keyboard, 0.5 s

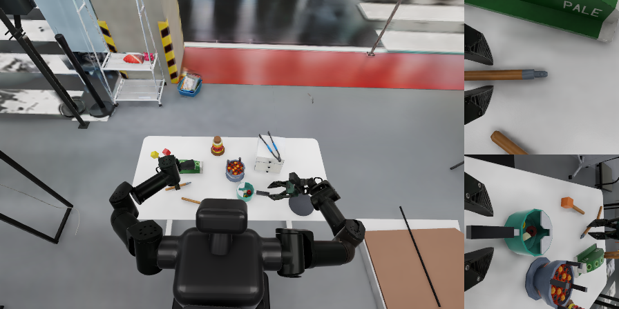R 234 1251 582, -81 57 13, 16 0 99, 44. L -295 1322 650, 1 100 0, 33 0 -94, 30. Camera 1339, 2 83 55, 100 -2 0

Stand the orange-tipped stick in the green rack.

L> r26 z2
